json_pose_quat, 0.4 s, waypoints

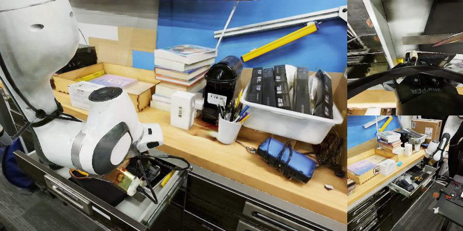R 541 -75 250, 32 -2 -95, 7 100 0, 21. Camera 175 -380 730, 76 45 -47, 52 -85 4
{"arm": {"position": [0.541, -0.075, 0.250], "rotation": [0.163, 0.037, 0.986, -0.005], "gripper": 0.021}}

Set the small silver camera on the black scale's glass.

{"arm": {"position": [0.550, -0.075, 0.240], "rotation": [0.171, 0.022, 0.985, -0.003], "gripper": 0.000}}
